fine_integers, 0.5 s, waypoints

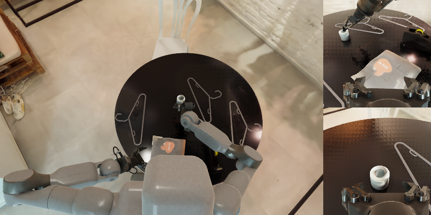R 657 -124 96, 71 6 -71, 8 -100 0, 88. L 280 74 180, 46 -62 -64, -81 -59 0, 89. Camera -2 -12 1389, 43 2 -90, 3 -100 -1
65664,-12383,9556,-28673,-1200,-11923,8846,27954,7447,17962,22676,-11471,10649,8897

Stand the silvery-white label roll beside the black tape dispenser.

66024,-11400,9592,-28614,-1159,-12070,8915,27916,7471,17910,22620,-11462,10759,8936
